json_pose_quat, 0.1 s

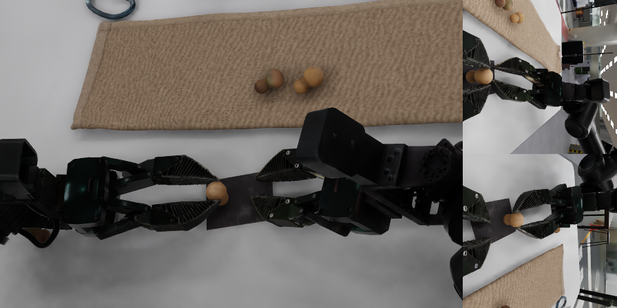R 396 89 10, 13 91 -40, 99 -14 0, 20. L 385 142 30, 14 -96 -24, -99 -14 -1, 22. Camera 149 -211 710, 35 41 -84, 14 -91 -39
{"right": {"position": [0.396, 0.089, 0.010], "rotation": [0.357, -0.633, -0.549, -0.414], "gripper": 0.020}, "left": {"position": [0.385, 0.142, 0.030], "rotation": [0.401, 0.593, -0.519, 0.467], "gripper": 0.022}}

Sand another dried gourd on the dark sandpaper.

{"right": {"position": [0.392, 0.086, 0.001], "rotation": [0.354, -0.639, -0.550, -0.405], "gripper": 0.019}, "left": {"position": [0.396, 0.143, 0.030], "rotation": [0.393, 0.598, -0.513, 0.474], "gripper": 0.000}}
